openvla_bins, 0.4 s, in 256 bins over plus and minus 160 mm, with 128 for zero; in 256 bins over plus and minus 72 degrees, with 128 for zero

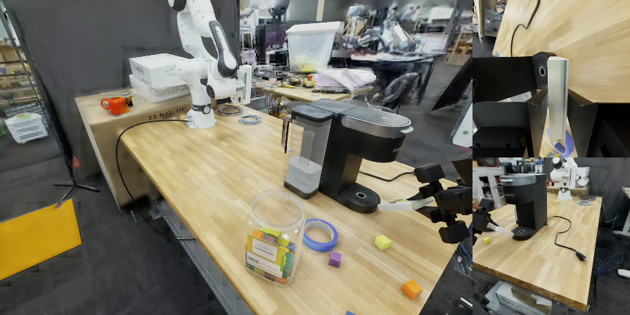R 485 124 628, -22 22 95, 27 95 -16, 16. Camera 541, -2 -87 -50

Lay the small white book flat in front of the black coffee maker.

196 122 158 131 156 143 28
